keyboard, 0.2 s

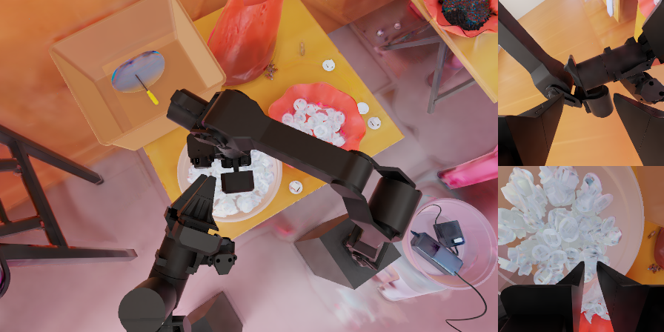R -30 666 211, 2 99 15, -10 -15 98, 12. L -72 497 105, 35 -13 93, -33 91 26, 60. Camera 796, -1 97 25, 100 1 0

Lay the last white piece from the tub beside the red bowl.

R> r12 x8 L> x1
